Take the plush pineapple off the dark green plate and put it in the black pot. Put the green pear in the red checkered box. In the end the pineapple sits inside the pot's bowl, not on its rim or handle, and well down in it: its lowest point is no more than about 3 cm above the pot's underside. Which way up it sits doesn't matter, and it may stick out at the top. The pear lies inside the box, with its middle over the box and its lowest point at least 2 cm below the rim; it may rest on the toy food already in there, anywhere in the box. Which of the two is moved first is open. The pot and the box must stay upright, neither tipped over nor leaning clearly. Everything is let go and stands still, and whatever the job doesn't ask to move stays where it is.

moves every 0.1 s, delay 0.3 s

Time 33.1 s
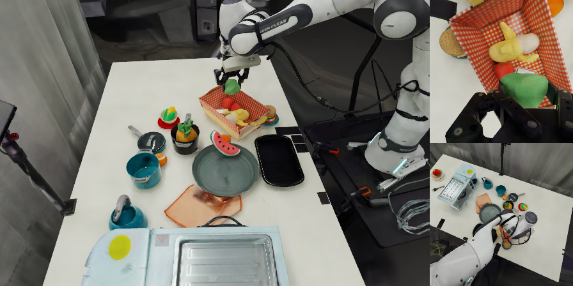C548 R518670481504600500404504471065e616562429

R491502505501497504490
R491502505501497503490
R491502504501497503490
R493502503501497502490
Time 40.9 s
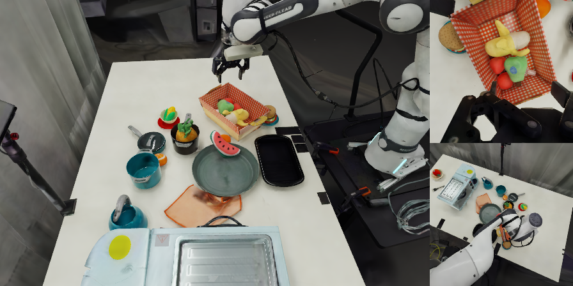C548 R516661483498600497405497468085e619560431

R498501503
R498501502
hold
hold
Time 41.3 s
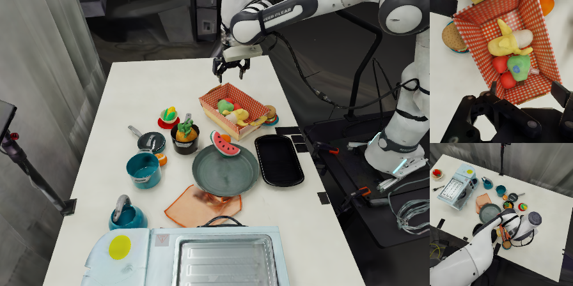C548 R517662483500600499405500469085e618560430

hold
hold
hold
hold
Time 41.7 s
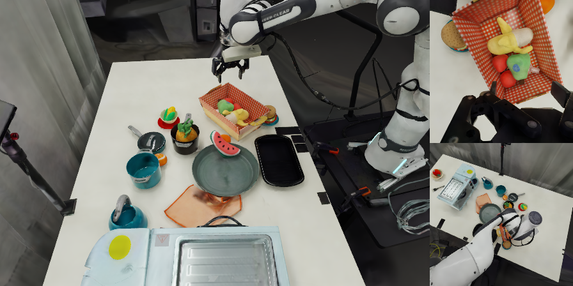C548 R516662484500600500405500470085e618561430

hold
hold
hold
hold
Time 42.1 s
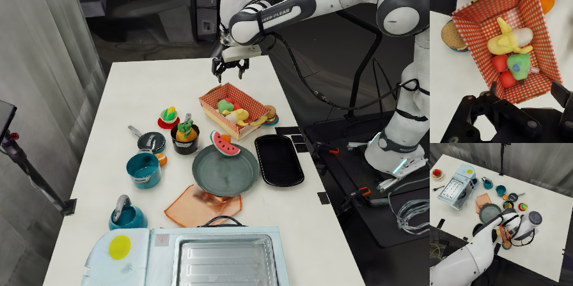C548 R516662484500600500405500470085e618561430

hold
hold
hold
hold
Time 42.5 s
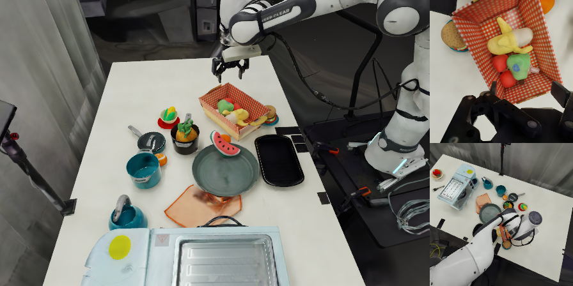C548 R516662484500600500405500470085e618561430

hold
hold
hold
hold
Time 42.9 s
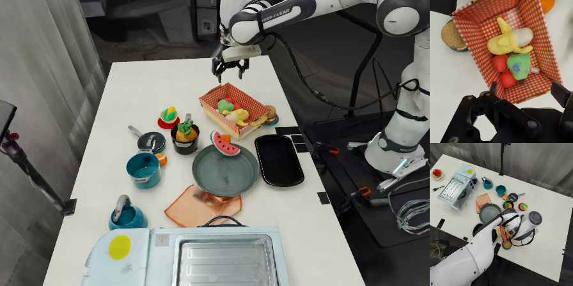C548 R516662484500600500405500470085e618561430

done
